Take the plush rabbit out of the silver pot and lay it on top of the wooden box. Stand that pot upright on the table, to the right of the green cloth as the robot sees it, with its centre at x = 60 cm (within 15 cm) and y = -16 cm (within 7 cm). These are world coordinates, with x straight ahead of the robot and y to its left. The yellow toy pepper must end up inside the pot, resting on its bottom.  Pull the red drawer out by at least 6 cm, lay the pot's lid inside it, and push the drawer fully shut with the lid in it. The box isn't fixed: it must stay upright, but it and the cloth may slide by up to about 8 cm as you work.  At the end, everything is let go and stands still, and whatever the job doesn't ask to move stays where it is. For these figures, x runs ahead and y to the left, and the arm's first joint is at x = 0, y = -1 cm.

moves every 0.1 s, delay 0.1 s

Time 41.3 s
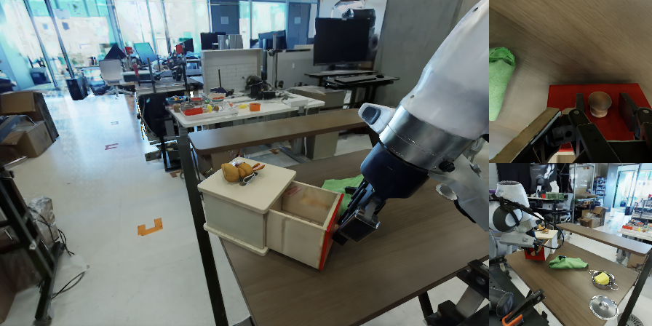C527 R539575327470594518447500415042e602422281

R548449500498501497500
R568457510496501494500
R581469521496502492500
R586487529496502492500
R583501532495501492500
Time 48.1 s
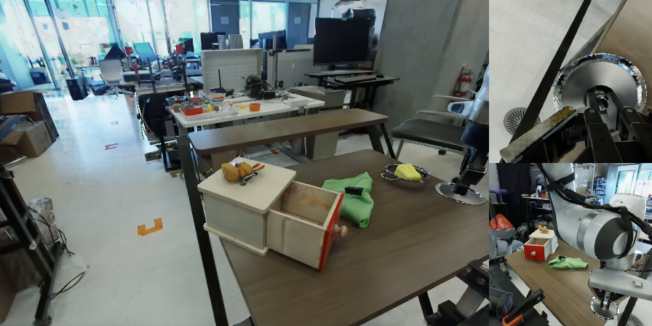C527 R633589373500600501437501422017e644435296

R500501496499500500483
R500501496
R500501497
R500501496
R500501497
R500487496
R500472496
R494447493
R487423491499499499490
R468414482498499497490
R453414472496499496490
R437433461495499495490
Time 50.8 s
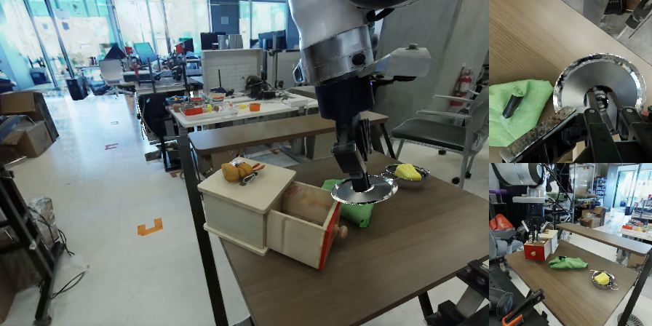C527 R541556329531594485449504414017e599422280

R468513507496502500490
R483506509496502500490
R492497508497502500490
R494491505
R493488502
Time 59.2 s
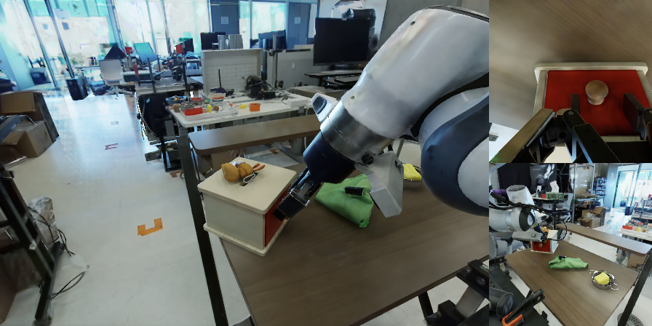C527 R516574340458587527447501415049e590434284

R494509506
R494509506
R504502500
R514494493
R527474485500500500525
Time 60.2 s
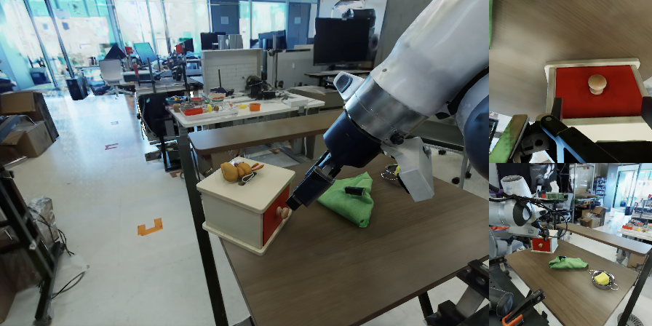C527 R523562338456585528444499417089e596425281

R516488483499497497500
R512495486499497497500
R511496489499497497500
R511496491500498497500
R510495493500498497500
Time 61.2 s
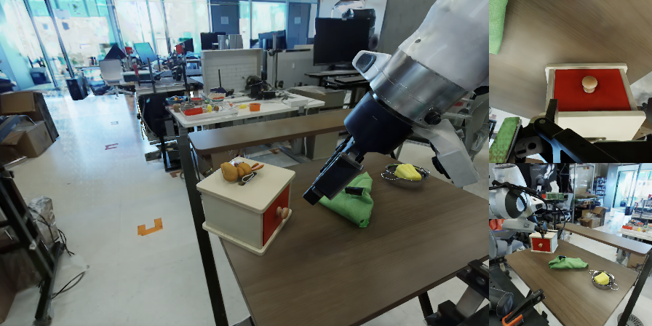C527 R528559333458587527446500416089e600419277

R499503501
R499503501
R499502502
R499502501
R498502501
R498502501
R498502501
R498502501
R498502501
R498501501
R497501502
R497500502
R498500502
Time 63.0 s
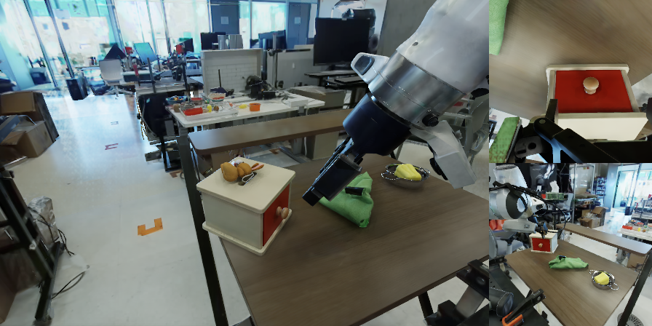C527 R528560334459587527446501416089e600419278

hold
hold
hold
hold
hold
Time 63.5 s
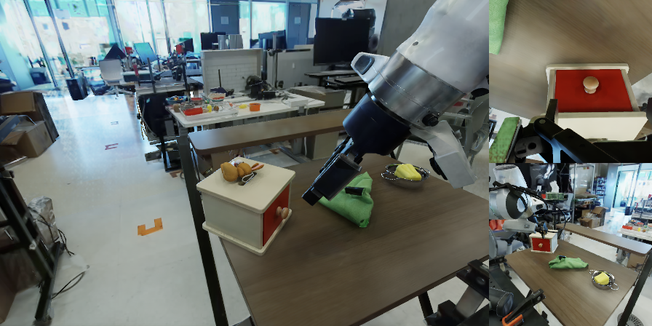C527 R527560334458587527446501416089e600419278

hold
hold
hold
hold
hold
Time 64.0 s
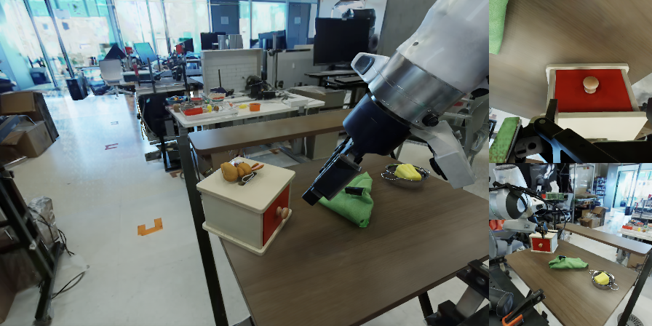C527 R527560334458587527446501416089e600419278

done
